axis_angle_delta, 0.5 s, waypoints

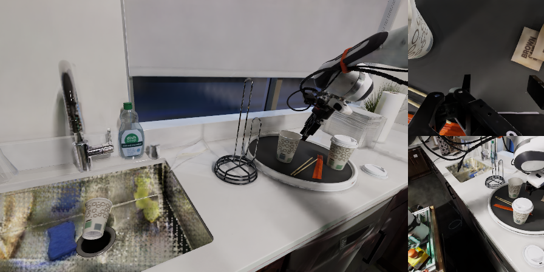R 725 -196 94, 24 24 -94, 74 -68 2, 68. Camera 112 534 421, 85 -34 -40, -34 -94 7

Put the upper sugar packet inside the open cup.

position: 10.6 -2.9 -3.0; rotation: 0.50 -0.34 -0.80 25.3; gripper: 6.9
